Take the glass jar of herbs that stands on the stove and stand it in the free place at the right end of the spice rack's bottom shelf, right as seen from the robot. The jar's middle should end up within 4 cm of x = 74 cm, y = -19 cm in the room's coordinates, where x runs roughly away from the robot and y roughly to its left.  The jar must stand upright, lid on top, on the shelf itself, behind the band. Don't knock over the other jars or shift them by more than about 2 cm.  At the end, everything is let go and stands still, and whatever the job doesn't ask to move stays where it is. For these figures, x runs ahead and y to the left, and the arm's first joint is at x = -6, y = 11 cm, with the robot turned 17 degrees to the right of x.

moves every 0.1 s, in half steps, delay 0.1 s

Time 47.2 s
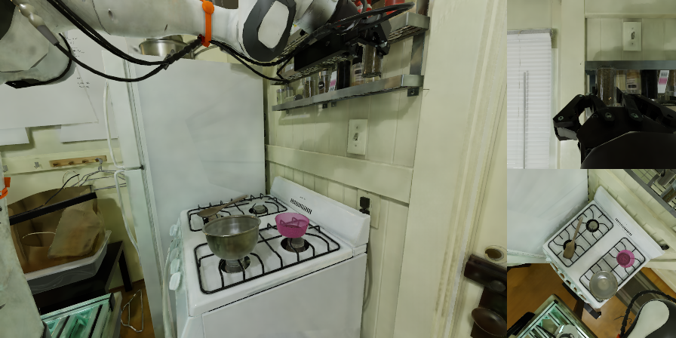C512 R576460380586534538460500591044e413463328

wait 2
R507500502
R510502505
R511502507
R518502508
R523500509
R527500509
R530498510
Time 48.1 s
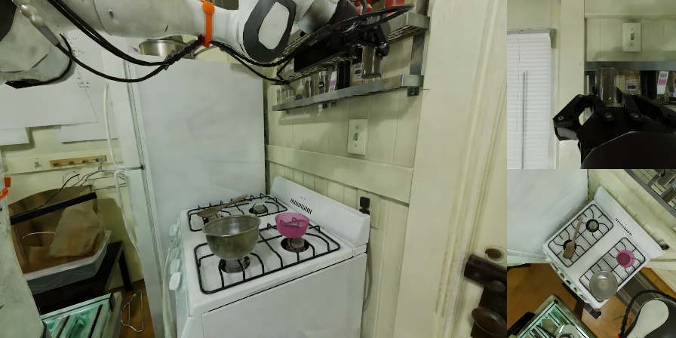C512 R576461380586535538459500591044e413463328

R535494512
R534492515
R536492516
R536492516
R536494516
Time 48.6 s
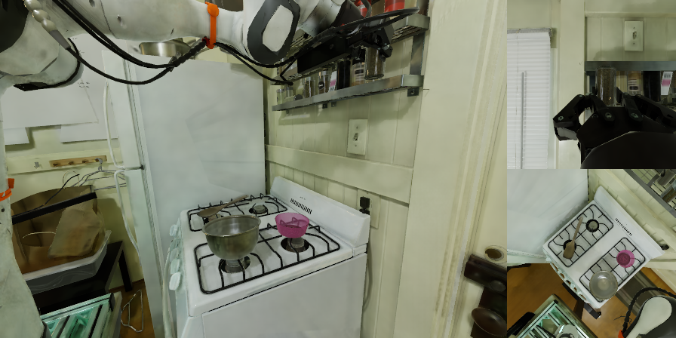C512 R579462381586534538459500591044e415464329

R536494516
R537494518
R534492517
R536492516
R537494518
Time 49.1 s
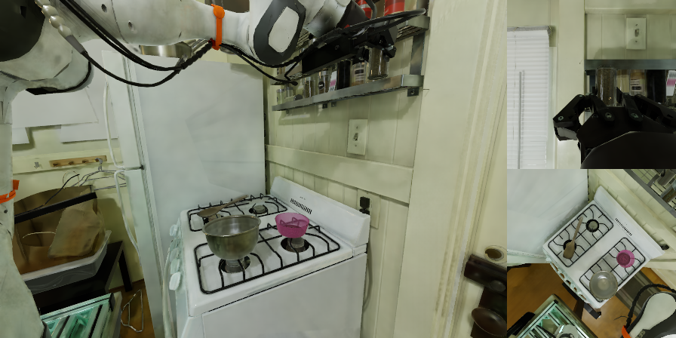C512 R582461382586534538460500592044e418465332

R534494517
R537494518
R537494518
R534494517
R535496519
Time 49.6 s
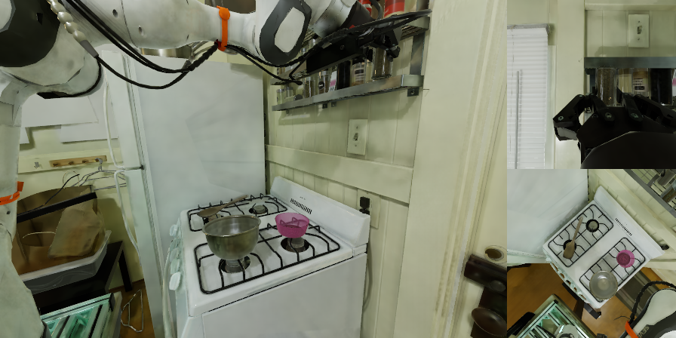C512 R585461383586534538460500592044e421467333

R535496519
R533494520
R535494519
R536494521
R533496520
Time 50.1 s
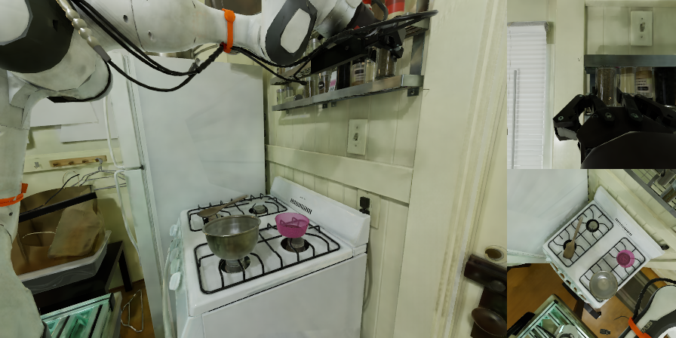C512 R587461384586535538460501592044e424469335

R536496521
R536496521
R533496520
R533498520
R533502520
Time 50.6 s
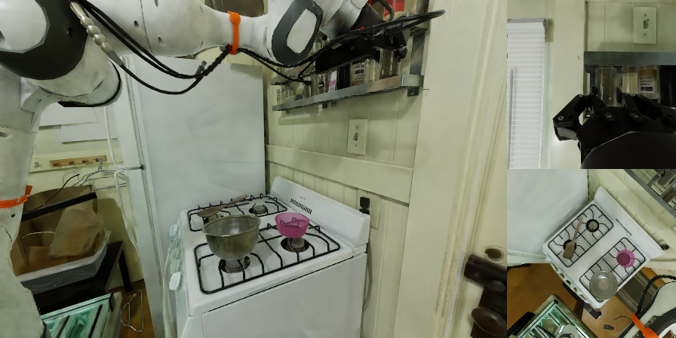C512 R590461385586535537460501591044e427471337

R529508519
R526512518
R521512516
R518512514
R518512513
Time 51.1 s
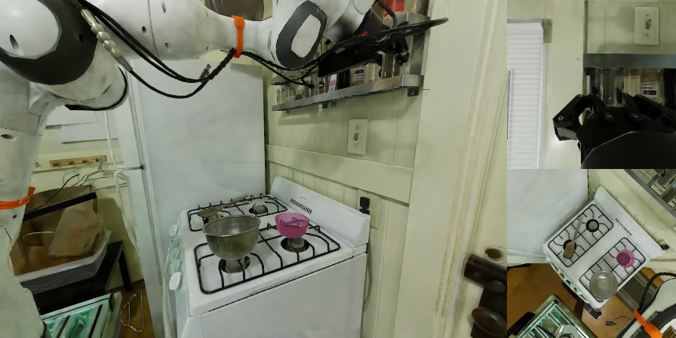C512 R592464387586535538459501591044e429473337

R515508511
R514508510
R514510510
R514510508
R514512508
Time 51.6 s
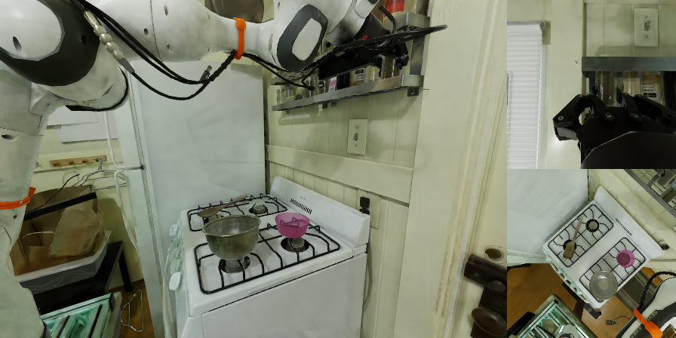C512 R593465387585536538459500591044e430473338

R513512506
R513512506
R511510507
R511510507
R510512505
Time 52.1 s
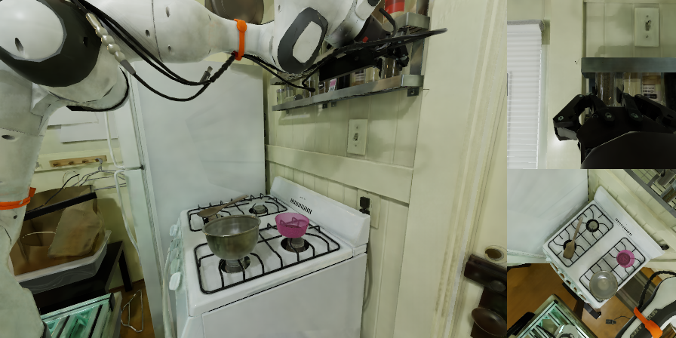C512 R593466387586535538459500591044e430473338

R510512505
R510512505
R508512505
R500500500
R500500500500500500490
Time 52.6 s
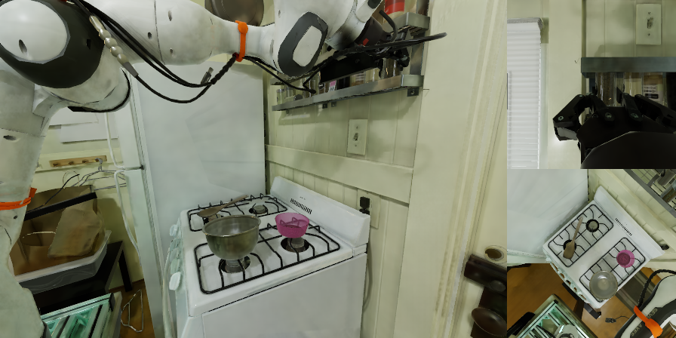C512 R594466388586533538460500592044e430473338

hold
hold
R500500500500500500519
R500500500500500500519
R500500500500500500519
R500498500500500500512
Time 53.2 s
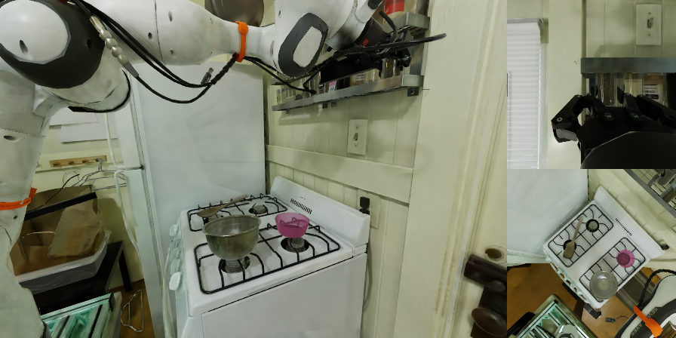C512 R594466388586533538460500592054e430474338

R497494499
R497490499
R497490499
R497490499
R496492500
R496492500
R497496499
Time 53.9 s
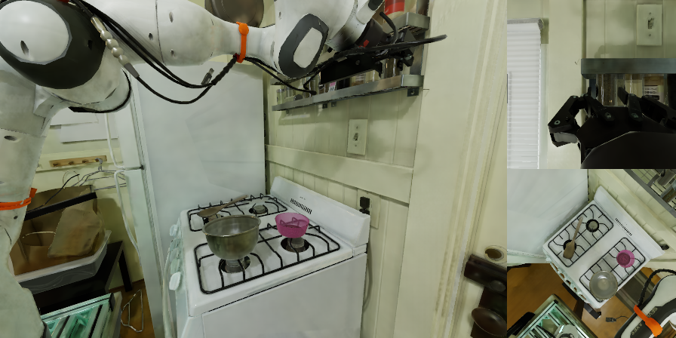C512 R594466388586533538460500592062e430474338

hold
R480498493
R462496484
R436496473
R416500465
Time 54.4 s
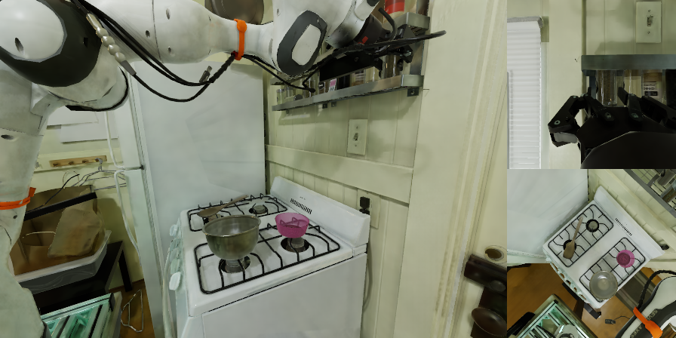C512 R593464387587532538460499592062e429472337

R407504465
R420512475
R425518477498498505525
R435522480500500504525
R442522482500500504523
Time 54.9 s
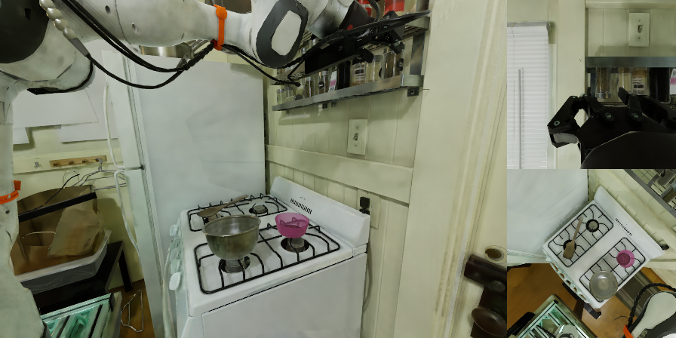C512 R581461381587532538459501591074e418465330

R449520483500502504513
R456518487
R461518487
R466518489
R468516489
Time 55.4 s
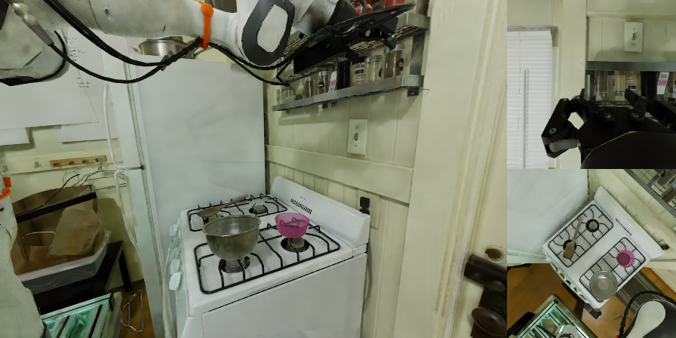C512 R575461379587532538459502591087e412462325

R470514488
R473514491
R480514493
R485516495
R489516498
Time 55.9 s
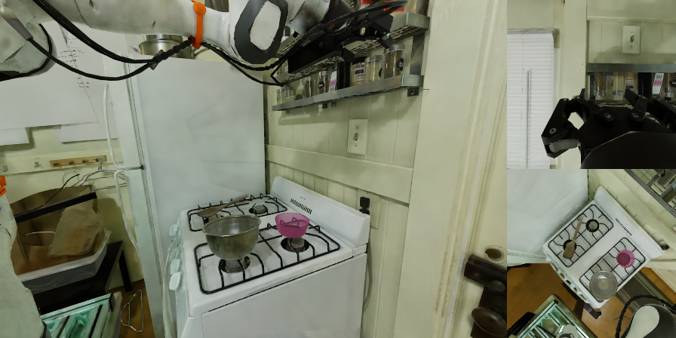C512 R572461378587533538459502591087e409461323

R491514499
R491514499
R493510498
R496508495
R498502494
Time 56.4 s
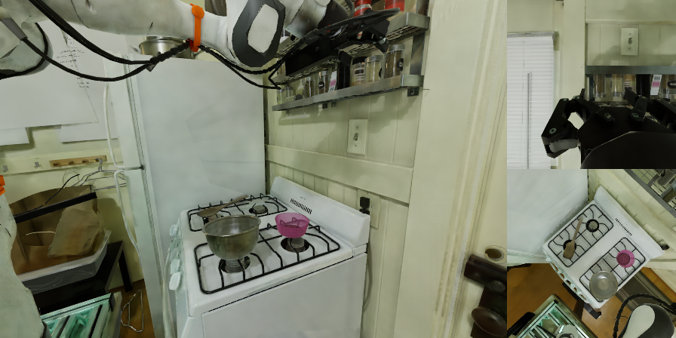C512 R571463378586533538460501592087e409461322

R500500494
R501498497
hold
hold
hold
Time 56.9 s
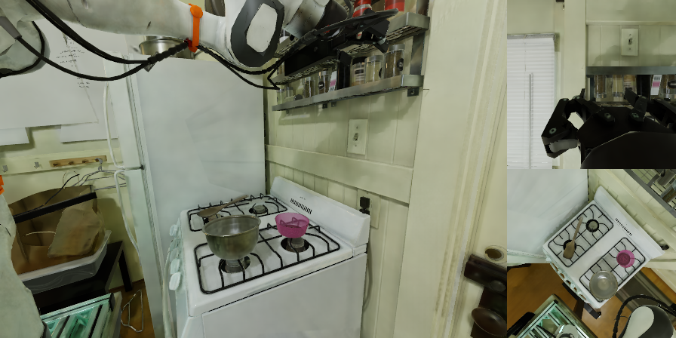C512 R571463377586533537460500592087e408460322

hold
hold
hold
hold
hold
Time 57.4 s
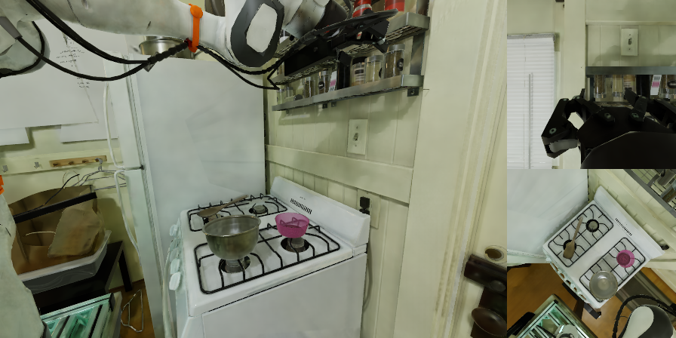C512 R570463378586533538460500592087e408460322

hold
hold
hold
hold
hold
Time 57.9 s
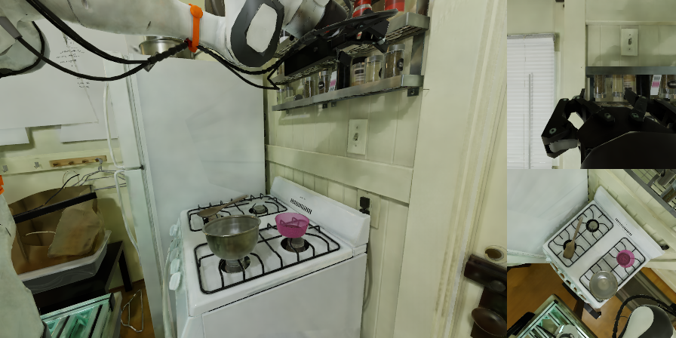C512 R570463378586533538460500592087e408460322

hold
hold
hold
hold
hold
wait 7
done
